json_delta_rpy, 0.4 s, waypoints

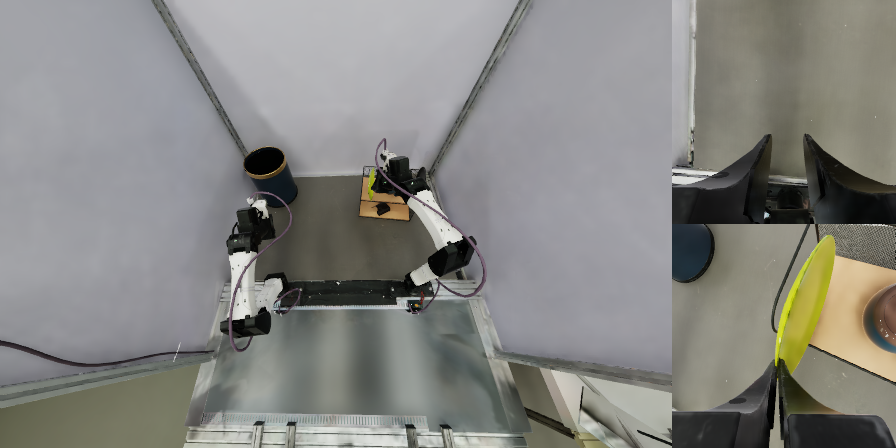R 391 -131 305, 72 39 -57, 26 -92 -30, 3. L 209 330 247, 70 7 -71, 9 -100 -1, 32. Camera -171 8 962, 49 4 -87, 0 -100 -4

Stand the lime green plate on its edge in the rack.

{"right": {"position": {"x": 11.0, "y": -3.2, "z": 20.0}, "rotation": {"roll": 0.6, "pitch": -5.3, "yaw": -1.9}, "grip": 0.00}, "left": {"position": {"x": -0.7, "y": 0.0, "z": 0.3}, "rotation": {"roll": -0.6, "pitch": -0.5, "yaw": -0.1}}}
